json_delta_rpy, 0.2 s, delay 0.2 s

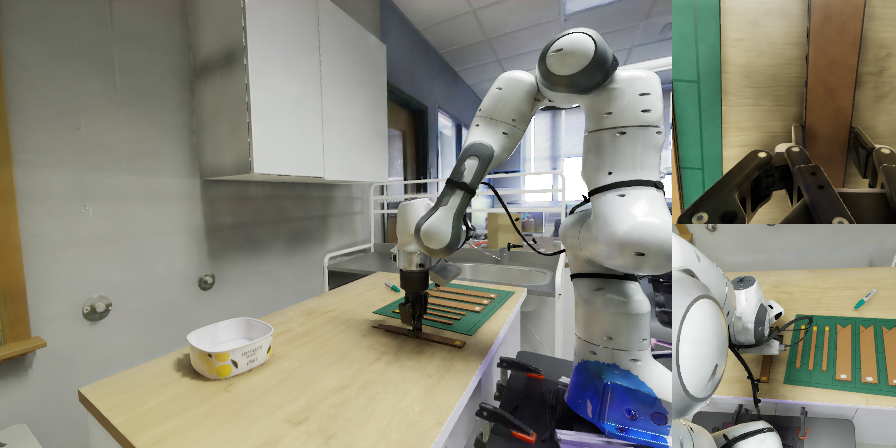R 395 8 12, 0 1 -100, 0 100 1, 34. Camera 49 797 362, 60 -80 -7, -80 -60 -4

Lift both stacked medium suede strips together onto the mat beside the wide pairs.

{"arm": {"position": {"x": -0.5, "y": 0.0, "z": 21.6}, "grip": 0.00}}
